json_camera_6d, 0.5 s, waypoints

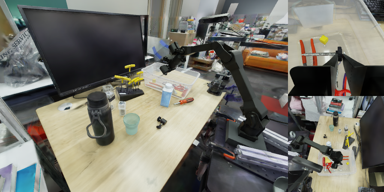R 181 -195 918, -29 33 90, 80 -44 42, 8. Camera 463, 5 -83 -55
{"arm": {"position": [0.181, -0.195, 0.918], "rotation": [-0.531, -0.837, 0.130, 0.795, -0.439, 0.418], "gripper": 0.008}}

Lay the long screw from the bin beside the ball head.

{"arm": {"position": [0.168, -0.203, 0.776], "rotation": [-0.480, -0.868, 0.126, 0.752, -0.333, 0.568], "gripper": 0.000}}
